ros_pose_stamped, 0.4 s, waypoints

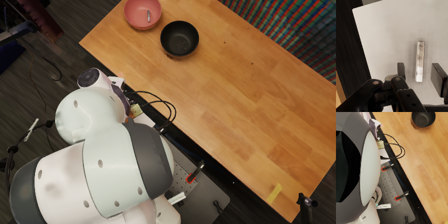R 142 272 33, 0 -23 -97, -97 22 -5, 31. Camera 139 22 1006, 14 14 -98, 71 -71 0
pose: {position: {x: 0.1421, y: 0.2720, z: 0.0328}, orientation: {x: 0.619, y: -0.777, z: 0.090, w: 0.070}}
gripper: {position: 0.0310}

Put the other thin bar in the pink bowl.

pose: {position: {x: 0.1323, y: 0.2688, z: -0.0093}, orientation: {x: 0.614, y: -0.783, z: 0.064, w: 0.083}}
gripper: {position: 0.0300}
